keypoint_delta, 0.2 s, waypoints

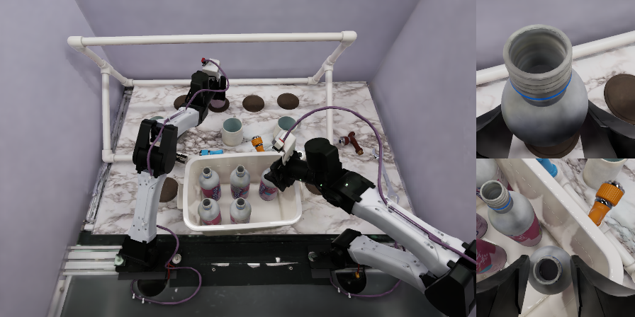R 103 672 341, -72 47 51, 58 0 82, 45. L -86 744 769, 27 20 94, 96 0 -28, 64. Camera 855, 0 87 49, 100 0 0

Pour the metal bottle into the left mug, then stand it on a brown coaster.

R500500500502500503497500496 L500502500493502502507502498
